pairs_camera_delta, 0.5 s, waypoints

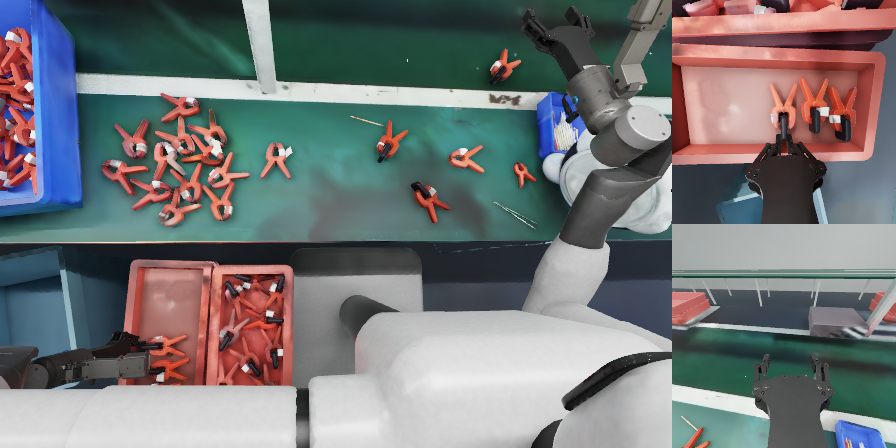R 367 -356 583, -18 -91 37, 98 -14 12, 72. L -454 286 793, 24 12 96, -1 99 -13, 10. Camera 718, 10 -13 -99

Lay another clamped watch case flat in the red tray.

L: position x=-1 y=+2 z=+0 rotation rx=-0.3 ry=+0.2 rz=+0.7 grip=+16
